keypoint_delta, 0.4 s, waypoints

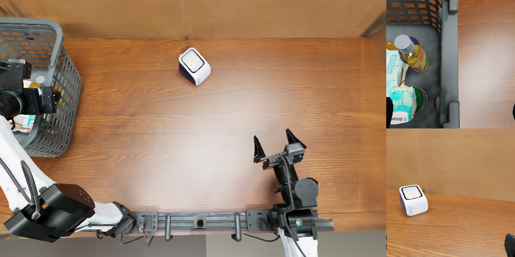R 242 696 216, -21 0 98, 98 -1 21, 98. L -421 600 308, 3 78 63, 100 -2 -3, 97. Camera 896, 0 95 33, 100 0 0

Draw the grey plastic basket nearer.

R500500500 L498491500501494506501493509
